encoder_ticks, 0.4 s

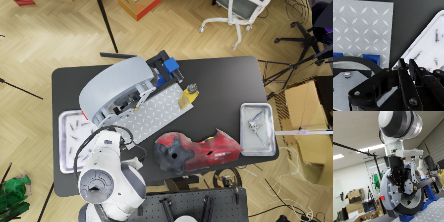R joints 36 5 -4 -143 -4 164 7, 459 283 211, 25 10 -96, -47 88 -3, 12. Camera 461 135 904, 15 -15 -98, -13 -98 13
2455,2110,2003,423,2005,3910,2125,12

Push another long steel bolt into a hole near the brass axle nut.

2454,2149,2004,478,2013,3885,2120,0
